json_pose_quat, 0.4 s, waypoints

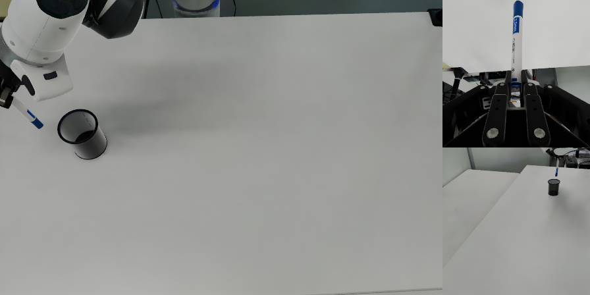R 668 -311 239, -5 -63 -78, 100 -7 -1, 16. Camera 1066 116 852, -43 0 -90, -3 100 2
{"arm": {"position": [0.668, -0.311, 0.239], "rotation": [0.225, 0.688, 0.644, -0.247], "gripper": 0.016}}

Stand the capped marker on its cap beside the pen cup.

{"arm": {"position": [0.672, -0.315, 0.180], "rotation": [0.248, 0.683, 0.630, -0.274], "gripper": 0.000}}
